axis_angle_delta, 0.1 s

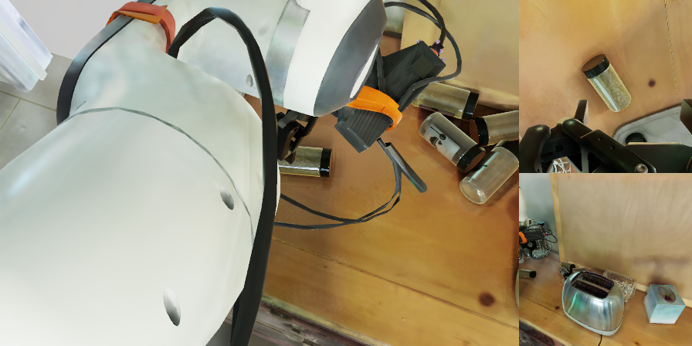R 378 68 146, -11 15 -98, -96 23 14, 87. Camera 70 -138 810, 31 32 -89, 46 -87 -16

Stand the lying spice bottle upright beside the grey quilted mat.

position: 1.4 0.4 -2.8; rotation: 0.32 -0.22 0.92 11.1
